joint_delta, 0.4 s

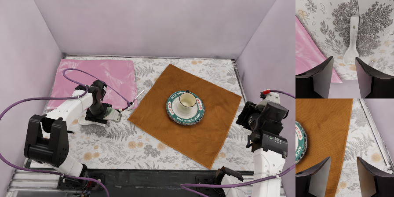R joints -22 47 48 -38 -1 0, 241 -398 201, 75 -29 -59, -36 -93 0, 49. L joints -12 93 64 -58 -1 88, 289 285 63, 4 0 -100, -99 15 -4, 42. Camera -96 28 878, 52 -1 -85, 2 -100 2

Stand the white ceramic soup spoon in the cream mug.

R500500500500500500501 L505490479476504508501
